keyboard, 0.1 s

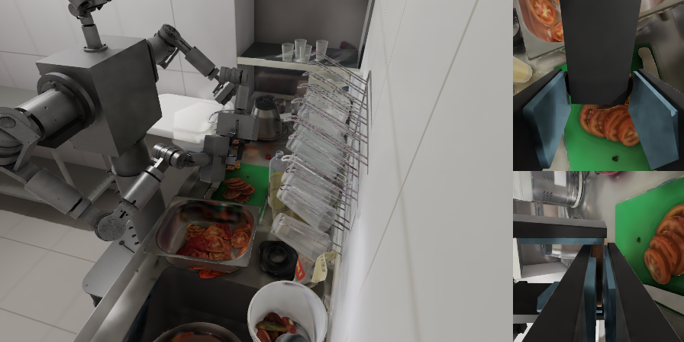R -90 669 911, 46 51 73, -14 85 -50, 3. L -84 666 924, -15 85 -51, -89 12 45, 39. Camera 888, 0 63 78, 100 0 0

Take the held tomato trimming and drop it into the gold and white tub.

R> x3 L> z15
